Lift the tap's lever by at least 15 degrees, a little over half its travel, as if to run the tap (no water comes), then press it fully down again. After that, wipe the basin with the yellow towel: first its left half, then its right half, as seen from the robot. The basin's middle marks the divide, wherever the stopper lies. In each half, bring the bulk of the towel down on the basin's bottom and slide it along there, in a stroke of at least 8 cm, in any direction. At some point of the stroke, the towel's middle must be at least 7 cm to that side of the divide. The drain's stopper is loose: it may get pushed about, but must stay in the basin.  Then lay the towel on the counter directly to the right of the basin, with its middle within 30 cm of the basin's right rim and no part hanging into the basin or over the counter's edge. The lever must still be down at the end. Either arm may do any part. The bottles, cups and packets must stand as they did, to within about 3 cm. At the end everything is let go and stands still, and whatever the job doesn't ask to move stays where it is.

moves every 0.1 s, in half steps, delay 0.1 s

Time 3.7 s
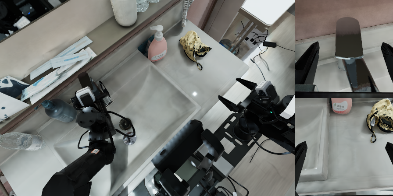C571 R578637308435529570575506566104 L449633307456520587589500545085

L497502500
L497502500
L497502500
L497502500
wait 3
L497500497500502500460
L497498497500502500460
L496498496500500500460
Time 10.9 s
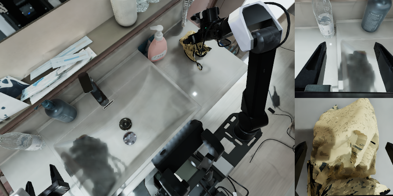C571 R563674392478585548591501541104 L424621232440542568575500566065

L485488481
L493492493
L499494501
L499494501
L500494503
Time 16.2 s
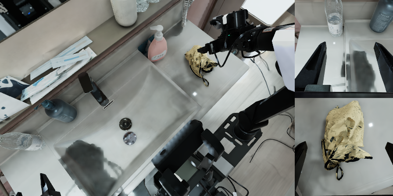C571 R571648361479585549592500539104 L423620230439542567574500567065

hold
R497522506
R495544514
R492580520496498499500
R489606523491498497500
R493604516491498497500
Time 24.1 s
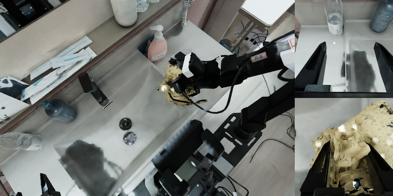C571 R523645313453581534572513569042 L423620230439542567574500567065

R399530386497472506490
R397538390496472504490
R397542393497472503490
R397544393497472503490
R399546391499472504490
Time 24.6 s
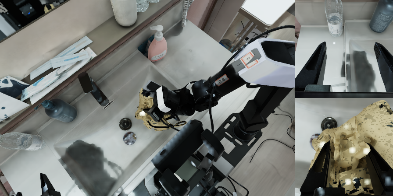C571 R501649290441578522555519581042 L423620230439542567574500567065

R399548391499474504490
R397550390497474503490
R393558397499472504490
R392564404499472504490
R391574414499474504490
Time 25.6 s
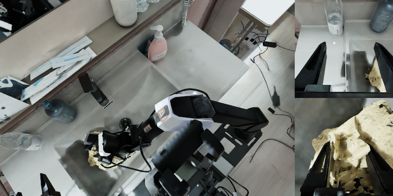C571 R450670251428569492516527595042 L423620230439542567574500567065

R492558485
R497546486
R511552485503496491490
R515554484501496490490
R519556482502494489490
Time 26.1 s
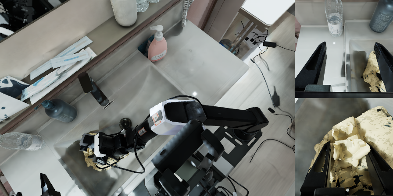C571 R445672251425566493516528595042 L423620230439542567574500567065

R521556484502494489490
R521556484501494487490
R522556482502494486490
R522556482502494486490
R522556482501494487490
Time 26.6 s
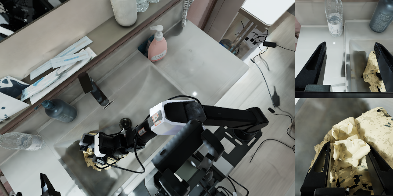C571 R445672251425565494516528595042 L423620230439542567574500567065

R522556482501494487490
R522556482501494487490
R522556482502494486490
R522556482502494486490
R522556482501494487490
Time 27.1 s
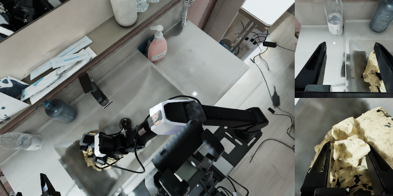C571 R445672251425565494516528595042 L423620230439542567574500567065

R500500500500500500490
hold
R503506497
R503506497
R503506497
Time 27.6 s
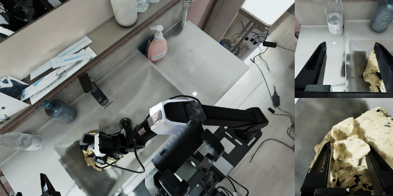C571 R445672251425565494517528595041 L423620230439542567574500567065

R501506496
R501506496
R503506497
R503506497
R501504496
R500504497
R500504497
R503504497
R503504497
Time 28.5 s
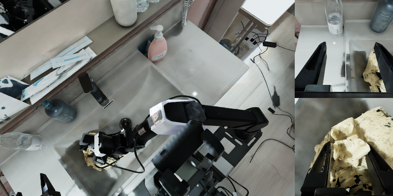C571 R445672251425565494517528595041 L423620230439542567574500567065

R501504499
R517518499501500493490
R533530500502498489490
R548544501505498483490
R555550505505500480490
R559542519505504483490
R558528538508506486490
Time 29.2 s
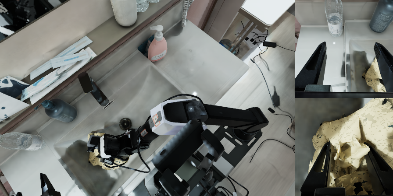C571 R453679251431572495518525595041 L423620230439542567574500567065

R564526546512508484490
R564524552512510484490
R564520552509510484490
R564516552509512484490
R555514549511510485490
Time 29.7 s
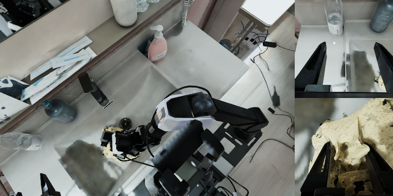C571 R466684258438578503526516595042 L423620230439542567574500567065

R548512542509508487490
R531508532508506491490
R516506521505504494490
R509504514
R509504514
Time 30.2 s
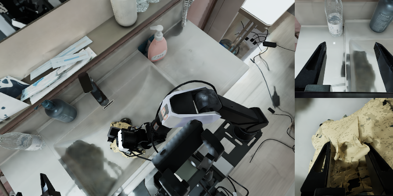C571 R472685263442581509530511595042 L423620230439542567574500567065

R509504514
R509504514
R506504511
R504504507
R503504506
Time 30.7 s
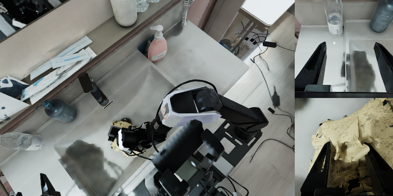C571 R473685264443582510531510595042 L423620230439542567574500567065

R502502504
hold
hold
hold
hold
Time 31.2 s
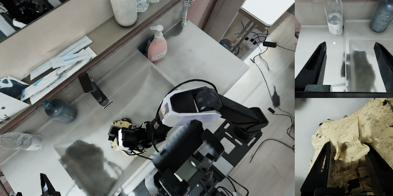C571 R473685265443582510531509595042 L423620230439542567574500567065

R504468507505500494490
R509434511510500490490
R523418543512502490490
R529412571514502494490
R540428601515504495490
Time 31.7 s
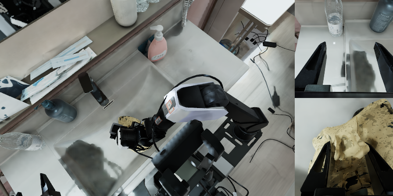C571 R481680271456588519531495595042 L423620230439542567574500567065

R548448613514504494490
R555460617514504494490
R555462617515506495490
R550474607514506497490
R543486598513504498490
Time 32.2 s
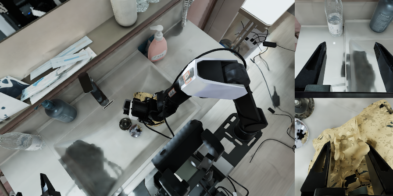C571 R498676299471590533530476592041 L423620230439542567574500567065

R523506563507504504490
R507518534503504508490
R498520511499500507490
R497518506
R488512489497498506490
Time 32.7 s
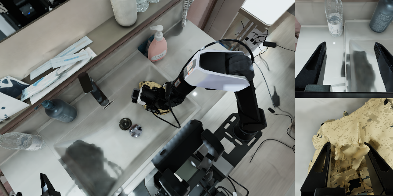C571 R504680311472588537532472591041 L423620230439542567574500567065

R485512472496498507490
R481516450493496507490
R479518434490494507490
R478518427488492507490
R478518424488490507490
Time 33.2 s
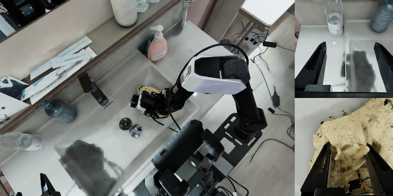C571 R501682304467588535533476591041 L423620230439542567574500567065

R478516424489490509490
R478514424489492509490
R478512424488492507490
R476510423486492509490
R478508430488492510490
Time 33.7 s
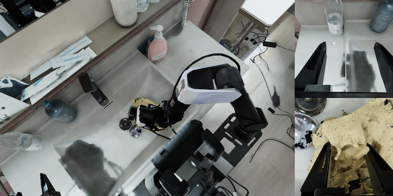C571 R497685290461588528531484594041 L423620230439542567574500567065

R478508433489490509490
R489508454493492504490
R493506469493494502490
R497504480494496500490
R497504480494496500490
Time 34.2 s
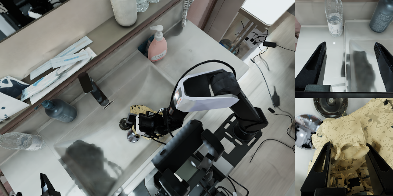C571 R495685283456587524530489595041 L423620230439542567574500567065

R497504480494496500490
R497504480494496500490
R498502484
R498502490
R500502494
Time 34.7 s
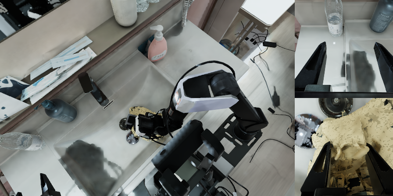C571 R494685281456587522529491595041 L423620230439542567574500567065

hold
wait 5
R504472504500502500490
R509444508501506501490
R526400530502514504490
R537366548500520508490
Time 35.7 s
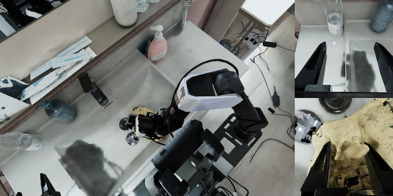C571 R497682281460589522531491595041 L423620230439542567574500567065

R555360573500522514490
R558364593502524521490
R567372607503528520490
R570374610503528520490
R570386615502528521490
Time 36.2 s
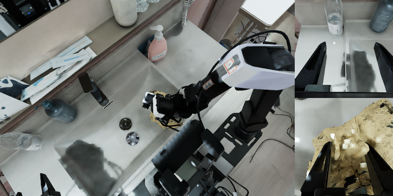C571 R518659298465590526545491589041 L423620230439542567574500567065

R572398622504530523490
R572422633506530520490
R574438641508530518490
R574454646509530517490
R574462649512530514490
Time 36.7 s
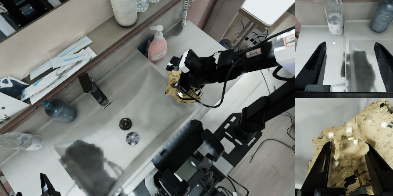C571 R534649322465589528558497581041 L423620230439542567574500567065

R576468650512532511490
R577470652512530508490
R575502642513530507490
R574534629513530504490
R561578590508526500490
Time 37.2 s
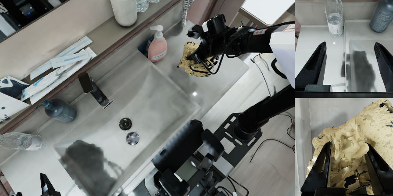C571 R553651355466586537575501566041 L423620230439542567574500567065

R549602562507524501490
R529590530504514501490
R518564519506506497490
R505528518508502500490
R502510521510502501490
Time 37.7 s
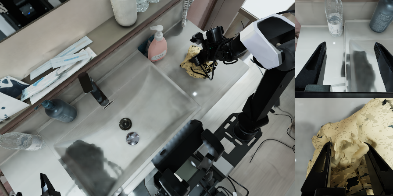C571 R559671361469587539581502559041 L423620230439542567574500567065

R503498517508502500490
R505492515507502498490
R505490515508502497490
R506490514507504498490
R505490515507504498490
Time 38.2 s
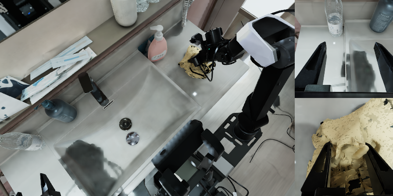C571 R559673361468586540580502559041 L423620230439542567574500567065

R505490515508502497490
R505490513507502498490
R503492508
R502492507
R500494506
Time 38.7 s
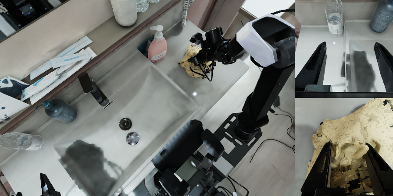C571 R559672362469585542581501559041 L423620230439542567574500567065

R502494504
R500494503
R499496501
hold
hold
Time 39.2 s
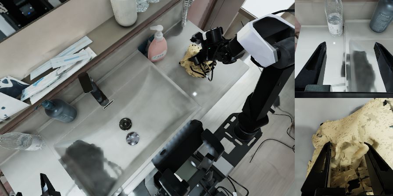C571 R560672363469585543581500558041 L423620230439542567574500567065

R497498500500500500540
R497498500500500500540
R499500499500500500540
R499498501501500501538
R497500500501500501523
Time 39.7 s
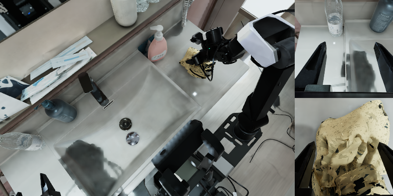C571 R560672363470585543581500558095 L423620230439542567574500567065

R497500500500500500510
hold
hold
hold
hold
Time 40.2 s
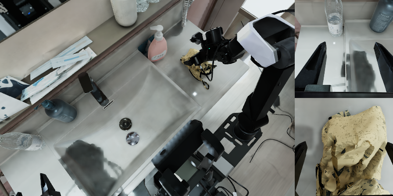C571 R560672363470585543581500558105 L423620230439542567574500567065

hold
hold
R504474496
R508450488
R512406484
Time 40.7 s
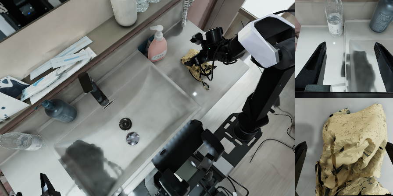C571 R561669361471587540582500558105 L423620230439542567574500567065

R516376482506498503500
R515366484509500505500
R514372485510500504500
R511406488509500503500
R505434494507500504500
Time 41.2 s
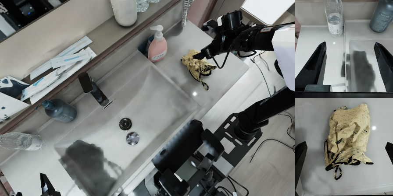C571 R564647356471586541581500558105 L423620230439542567574500567065

R503468497
R500486500
R500496500
hold
hold
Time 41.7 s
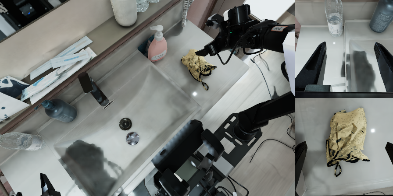C571 R565641355470585543581500558105 L423620230439542567574500567065

hold
hold
hold
hold
hold
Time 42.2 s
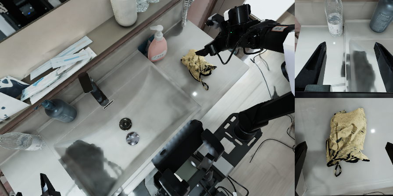C571 R565641355470585543581500558105 L423620230439542567574500567065

hold
hold
hold
hold
hold
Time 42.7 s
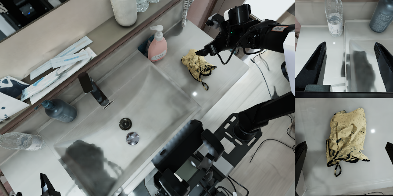C571 R565641355470585543581500558105 L423620230439542567574500567065

done
